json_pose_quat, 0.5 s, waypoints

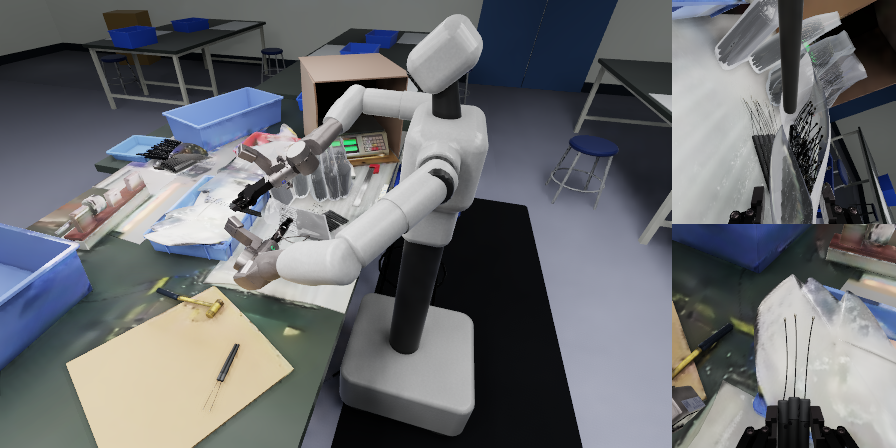R 571 166 199, 74 39 -54, 48 -87 3, 25. L 428 123 114, 6 -98 -20, -41 -20 89, 44. Camera 17 951 818, 22 -76 -61, -96 -28 0
{"right": {"position": [0.571, 0.166, 0.199], "rotation": [0.109, -0.849, -0.226, -0.465], "gripper": 0.025}, "left": {"position": [0.428, 0.123, 0.114], "rotation": [0.614, 0.760, -0.146, 0.155], "gripper": 0.044}}

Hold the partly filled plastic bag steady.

{"right": {"position": [0.535, 0.145, 0.172], "rotation": [0.108, -0.849, -0.226, -0.466], "gripper": 0.000}, "left": {"position": [0.428, 0.123, 0.113], "gripper": 0.000}}
